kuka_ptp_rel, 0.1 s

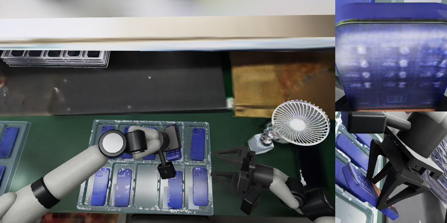R joints 15 68 6 -120 9 -48 -41, 388 -138 215, 26 94 -21, 61 1 79, 72. L joints -46 32 -57 -94 -51 -27 -52, 477 -14 117, 23 -35 -91, -15 91 -39, 51. Camera 305 -25 772, 39 4 -92, 2 -100 -3

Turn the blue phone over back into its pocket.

R: GRIP(71.9)
L: PTP_REL {A1 1.70, A2 2.74, A3 1.50, A4 -1.53, A5 4.21, A6 -0.18, A7 3.39}
L: GRIP(40.8)
